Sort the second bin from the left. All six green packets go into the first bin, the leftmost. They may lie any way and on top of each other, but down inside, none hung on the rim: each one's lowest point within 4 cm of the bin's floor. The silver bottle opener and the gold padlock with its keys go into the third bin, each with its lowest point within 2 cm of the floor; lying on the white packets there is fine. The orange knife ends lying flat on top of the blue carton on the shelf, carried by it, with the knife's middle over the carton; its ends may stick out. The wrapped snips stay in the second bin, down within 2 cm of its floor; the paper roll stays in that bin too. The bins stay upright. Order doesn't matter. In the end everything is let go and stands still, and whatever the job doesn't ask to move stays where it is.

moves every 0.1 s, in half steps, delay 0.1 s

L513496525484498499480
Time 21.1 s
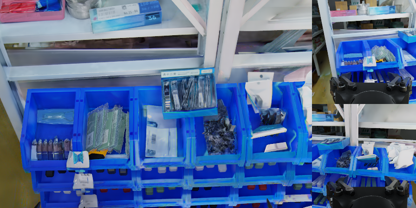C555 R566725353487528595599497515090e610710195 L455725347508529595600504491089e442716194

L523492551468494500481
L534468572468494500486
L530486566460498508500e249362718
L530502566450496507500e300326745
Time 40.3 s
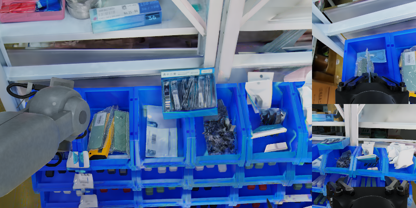C555 R566725353487528595599497515090e610710195 L444729393475583549596527503006e428619290

L500512504e516496507
L498514504e518496507
L494504506
L492496506
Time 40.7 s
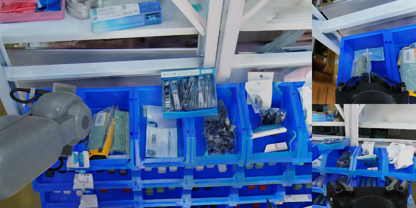C555 R566725353487528595599497515090e610710195 L444732393475584549596527502006e430620291

L496496504
L496496504
L496496504
L496496504
L496496504
L498496504
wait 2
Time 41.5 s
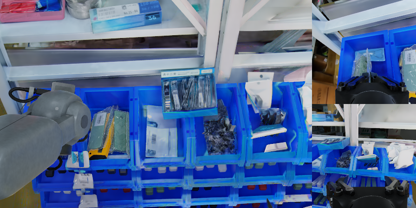C555 R566725353487528595599497515090e610710195 L444732394475583549596527503006e430620291

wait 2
L500498500500500500520
L500496500500500500520
L503452490500500500516
L507410480500500500505
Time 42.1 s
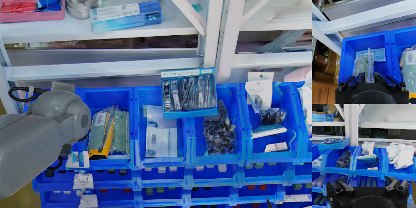C555 R566725353487528595599497515090e610710195 L443730392474583549596528503024e430617290

L537420482502506504500
L567460482499512510500
L580488474497514512500
L577490480499512512500
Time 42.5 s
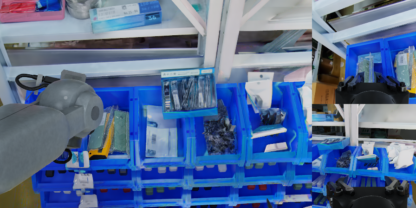C555 R566725353487528595599497515090e610710195 L451718389471581551594535498025e432610289

L573494486499510510500
L571502486500510508500
L549502491500508506500
L539510492
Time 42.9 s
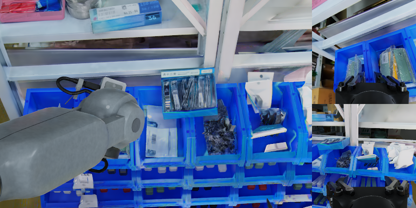C555 R566725353487528595599497515090e610710195 L463716388468579553591541493025e439608291

L534516496
L532518498
L526514497
L520510499e500522506
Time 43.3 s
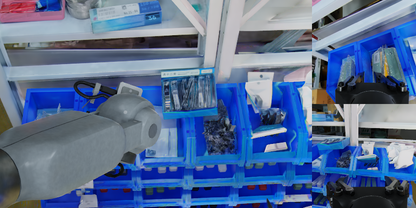C555 R566725353487528595599497515090e610710195 L468719387468579553591542493025e442610293

L520510497e498524506
L518512497498500500500
L518510497
L520510497
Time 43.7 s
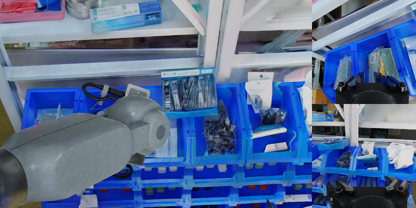C555 R566725353487528595599497515090e610710195 L471720387468578553590542493025e443613294

L514508497
L508504498e494512502
L504502498e492510500
L504506496
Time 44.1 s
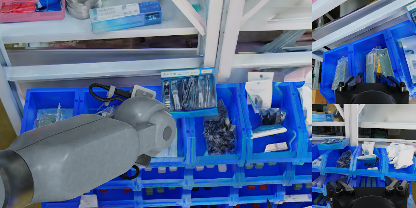C555 R566725353487528595599497515090e610710195 L473720387468578553590542493025e444614294

L504504496
L504504496
L502502498
L502502498
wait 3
L501516526
L499530552496502500500
L495526550
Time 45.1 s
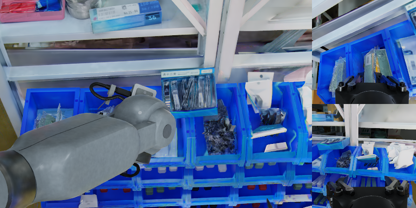C555 R566725353487528595599497515090e610710195 L474724391469580552591541490025e446618296

L487524551500496502500
L489528551
L492526542498498502500
L484522529
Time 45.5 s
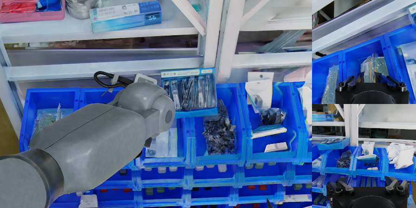C555 R566725353487528595599497515090e610710195 L473730400468581550590542490025e452626298

L485520523502500502500e510534503
L487524513e506532502
L488516505502498506500
L484504505501498510500
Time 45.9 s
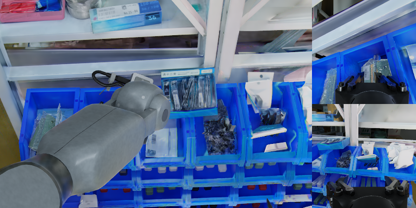C555 R566725353487528595599497515090e610710195 L470734403466579550589544491025e455631299

L486504501501500510500
L488502501502500506500
L488504501502500506500
L488504503500500506500
